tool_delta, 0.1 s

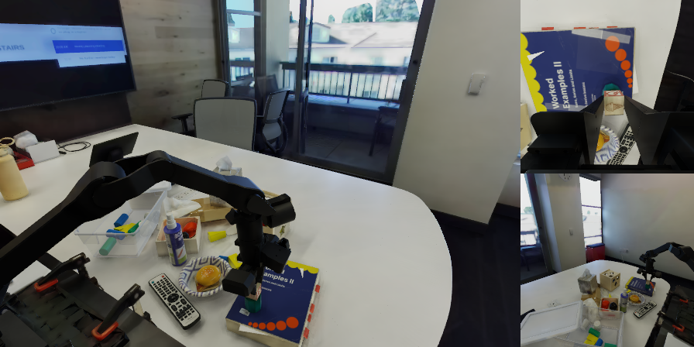R -17 524 474, 7 99 -8, -41 -4 -91, 25. Camera 640, -1 43 90, 100 1 0

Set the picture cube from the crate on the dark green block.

R500500501499500500521
